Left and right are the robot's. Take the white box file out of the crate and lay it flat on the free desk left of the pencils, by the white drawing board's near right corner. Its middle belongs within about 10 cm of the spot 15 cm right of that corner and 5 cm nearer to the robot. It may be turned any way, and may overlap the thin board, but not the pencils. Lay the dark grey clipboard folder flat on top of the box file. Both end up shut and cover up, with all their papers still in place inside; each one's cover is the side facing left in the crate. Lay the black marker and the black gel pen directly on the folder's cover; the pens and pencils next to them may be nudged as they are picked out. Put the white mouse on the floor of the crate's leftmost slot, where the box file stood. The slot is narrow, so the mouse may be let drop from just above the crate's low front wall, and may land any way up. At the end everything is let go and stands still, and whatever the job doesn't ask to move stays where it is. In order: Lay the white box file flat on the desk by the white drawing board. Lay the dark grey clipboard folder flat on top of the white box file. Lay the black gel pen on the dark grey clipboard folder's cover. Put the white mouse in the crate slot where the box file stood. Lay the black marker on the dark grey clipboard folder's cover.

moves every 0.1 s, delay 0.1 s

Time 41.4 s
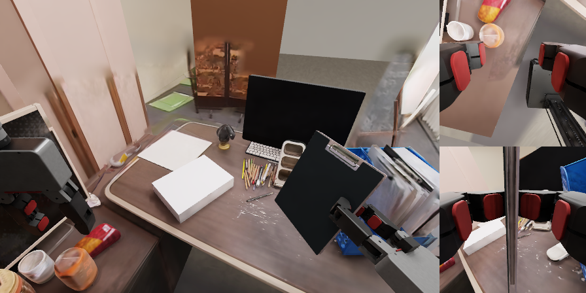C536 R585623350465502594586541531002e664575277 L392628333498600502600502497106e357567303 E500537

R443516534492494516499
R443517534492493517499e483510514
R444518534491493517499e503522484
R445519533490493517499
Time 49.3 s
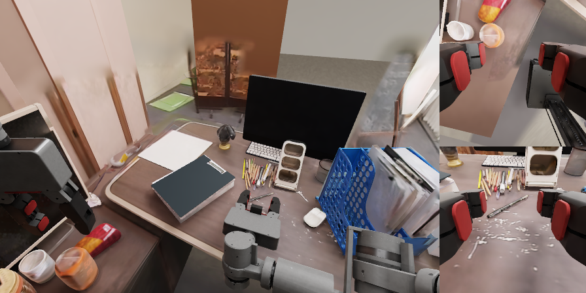C536 R544681398531543585594501466106e571611282 L392629333498600502600502497106e357567303 E500537

hold
hold
hold
R502503505500500500494
R503506510500500500494
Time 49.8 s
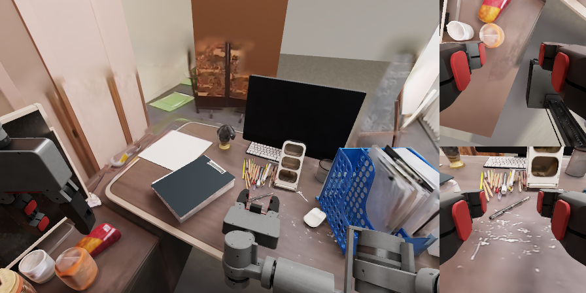C536 R544681398530543585594500466101e571611282 L392629333498600502600502497106e357567303 E500537

R503507511
R503507511500500500510
R502506512
R503506512500500500496
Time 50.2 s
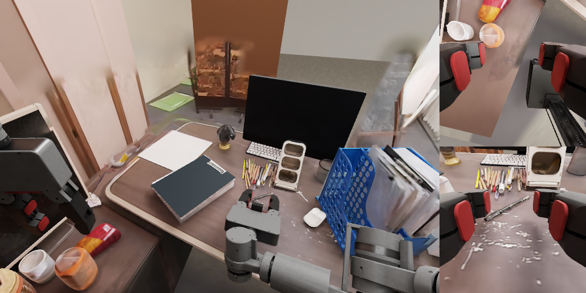C536 R546684402531543585594500466095e569609283 L392629333498600502600502497106e357567303 E500537

R503507512501500500495
R503507511e489496497
R502507511500500501506e489495497
R503507511
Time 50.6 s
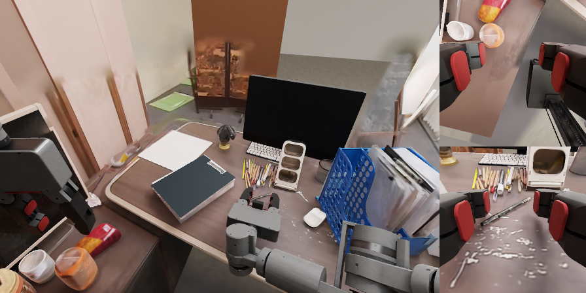C536 R548687408531542585594500466092e565607283 L392629333498600502600502497106e357567303 E500537

R502508510500500500495
R501509510500500500506
R501510507e494508494
R501506503500500499496e494506490
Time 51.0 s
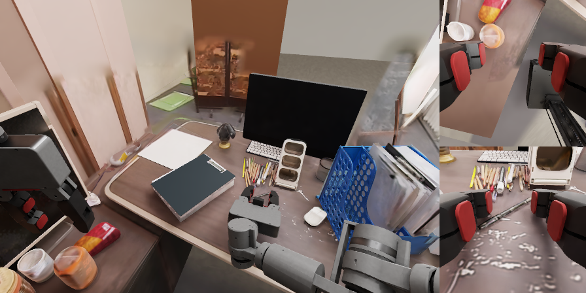C537 R550689411530543585594501467083e566607282 L393628330498600502600502498106e359567300 E500537

R500507501
R499505501501500499493
R499506500
R500503500500500500496 L500498499
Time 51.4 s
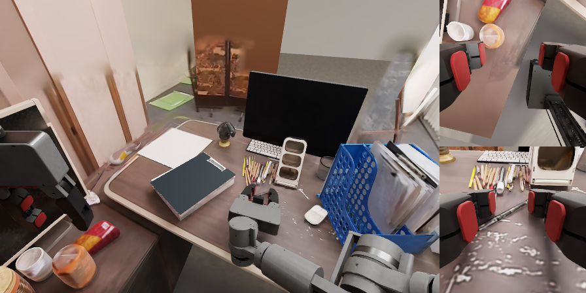C537 R545687411530542586594500467075e559606279 L388624330498600502600502498106e354564300 E500537

R500502500500500500489 L500497500
R499502500 L500497500
R499502500500500500483
R500502500500501500477
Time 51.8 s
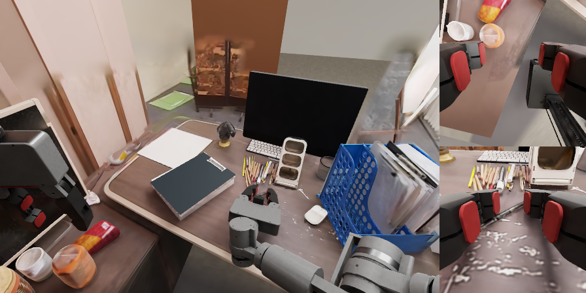C537 R545687411530542586594500467044e559607278 L388624329498600502600502498106e354564300 E500537

R500502500
R500503500500500500476
R500502500500501500487
R498501499
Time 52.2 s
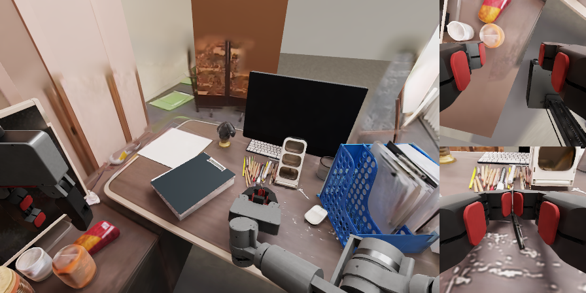C537 R545686412530541586594501467013e558607278 L388624329498600502600502498106e354563300 E500537

R500500500500500500496
R500500500500500500484
R499502499500500500505
R500502499500500500506
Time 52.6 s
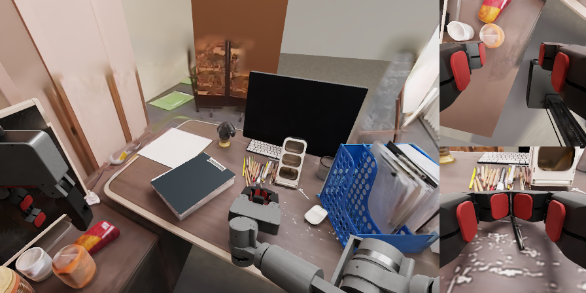C537 R545686411530541586594500467007e558607278 L388624329498600502600502498106e354563300 E500537

R500500500500500500507
R500500501500500500510
R500501500500500500515
R500501500500500501516
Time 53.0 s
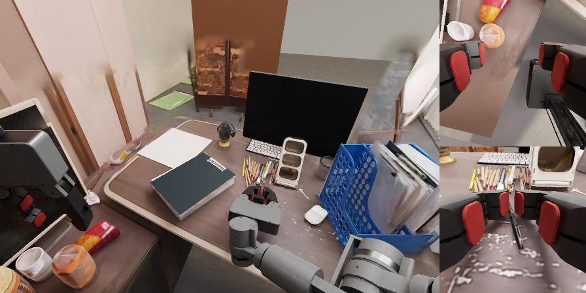C537 R545686411530541586594500467023e558607278 L388624329498600502600502498106e354563300 E500537

R500502500500500501506
R501503500500500500515
R500502500
R499502500
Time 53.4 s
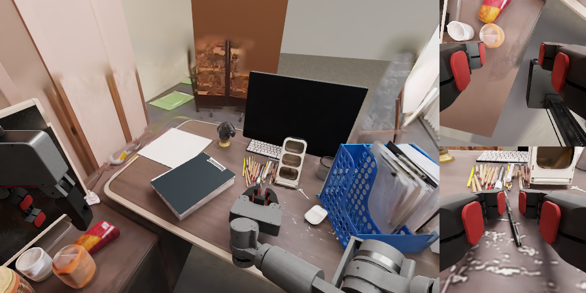C537 R545687411530541586594500467029e559607278 L388624329498600502600502498106e354563300 E500537

R499502500500500500493
R499501500500500500482
R499500501500500500488
R500501500500500500488
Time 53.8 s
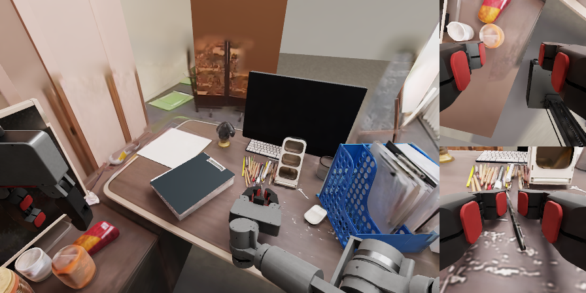C537 R545687411530541586594500467012e558607278 L388624329498600502600502498106e354563300 E500537

R500501500500500500496
hold
R499494499
R499489498
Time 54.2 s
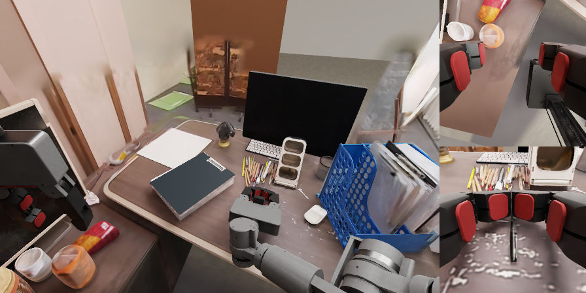C537 R545686411530541586594501467002e559607278 L388624329498600502600502498106e354563300 E500537

R500488497
R502489496
R501493498
R501493498
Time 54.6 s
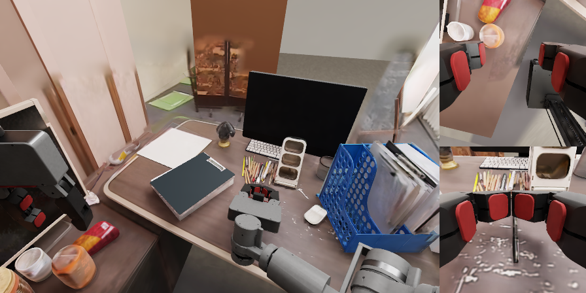C537 R544681411529541586595501467002e563612275 L388624329498600502600502498106e354563300 E500537

R500488497
R500488497
R500488497
R500487497
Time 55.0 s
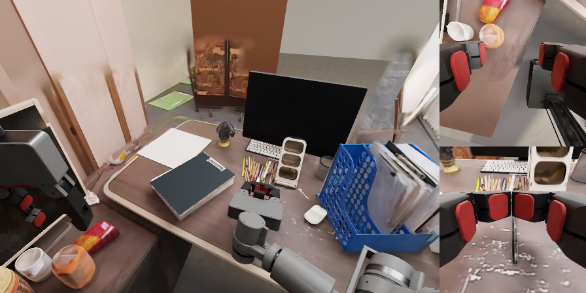C537 R544676410529541586595501467002e565614274 L388624329498600502600502498106e354563300 E500537

R500487497e506500505
R501493498e504498506
R501499500
hold
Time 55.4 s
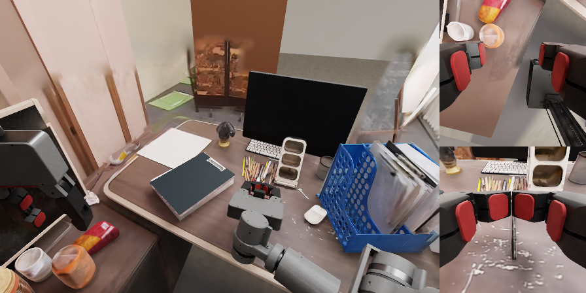C537 R543673408529542586595501467002e568615275 L388624329498600502600502498106e354563300 E500537

hold
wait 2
R500506497500501500522
R499511494500501500522
R497513492499500500520
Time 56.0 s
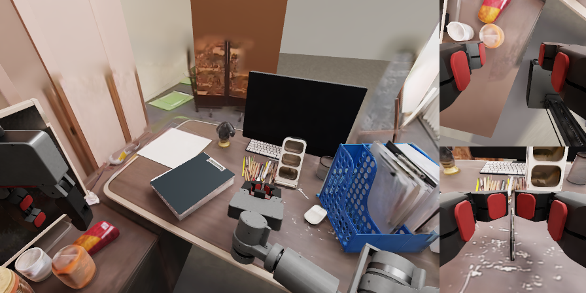C537 R544674407530542586594500466016e567615275 L388624329498600502600502498106e354563300 E500537

R498510494499500500495
R498511494500500500523
R498512493500500500524
R498513492500500500505
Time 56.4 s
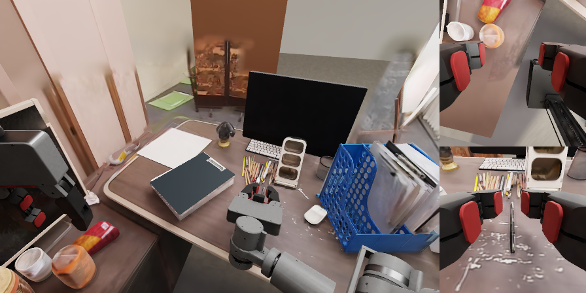C537 R543678405531542586594500466039e566615274 L388624329498600502600502498106e354563300 E500537

R498510494500500500510e499498502
R498511495500500500504e499497503
R499513495500500500511
R499509497
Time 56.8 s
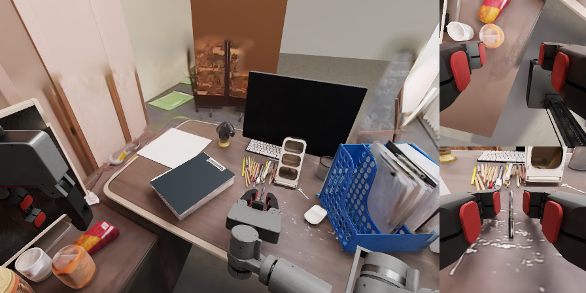C537 R543684402531543585594500466053e565614273 L388624329498600502600502498106e354563300 E500537

R499506499500500500495
R499506500
R499505500
R499503500500500500493
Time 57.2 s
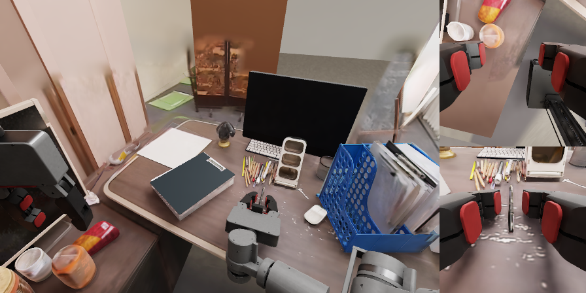C537 R542687401531542585594500466041e563614273 L388624329498600502600502498106e354563300 E500537

R500503500
R500503501500500500487
R500503500500500500480
R499503500500500500506
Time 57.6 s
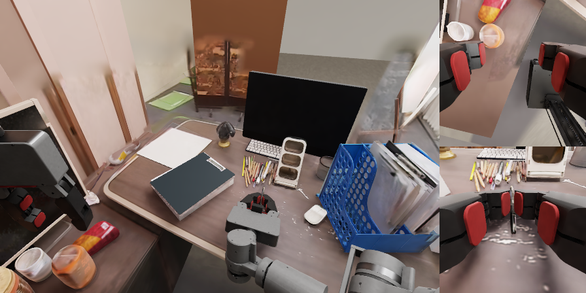C537 R543687402531542585594500466020e562613273 L388624329498600502600502498106e354563300 E500537

R499503500500500501491
R500502500500500500489
R499502500500500500496
hold
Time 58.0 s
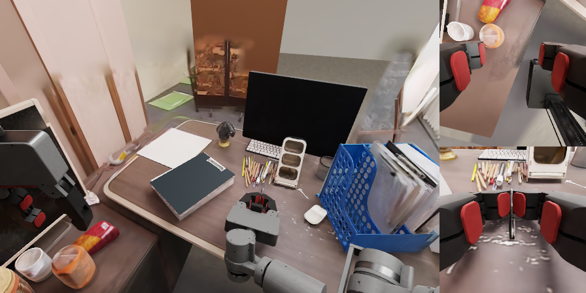C537 R542687402531541586594500466003e561612274 L388624329498600502600502498106e354563300 E500537

R500495499
R500489497
R499488497
R500488497
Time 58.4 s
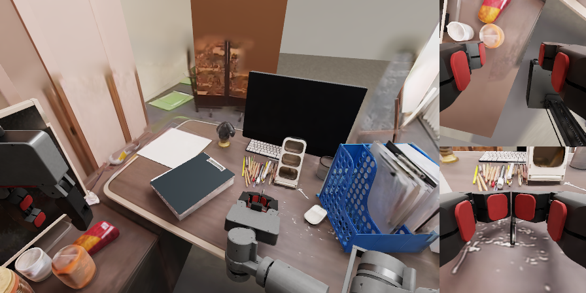C537 R542684402530542586594501466001e563614273 L388624329498600502600502498106e354563300 E500537

R500493498
R500493498
R500489497
R500487497e509502504
